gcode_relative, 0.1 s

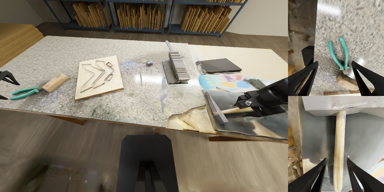R 353 -442 34, -4 -1 -100, 99 14 -4, 52. L 456 721 60, -2 1 -100, 99 14 -2, 89. Base. Camera 220 26 406, 50 0 -87, -1 -100 0

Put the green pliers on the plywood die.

T1 G91 G1 X0.6 Y-0.1 Z11.3 A0.0 B-0.2 C0.0 S53.0
T2 G91 G1 X2.6 Y-3.6 Z0.0 A0.3 B0.0 C3.6 S89.0
